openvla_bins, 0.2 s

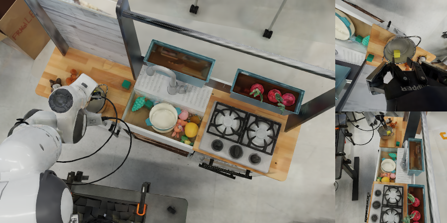R -317 -58 1209, -3 -8 100, -99 12 -2, 47. Camera 1267, -1 -22 -97

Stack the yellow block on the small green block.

129 129 139 128 127 125 132
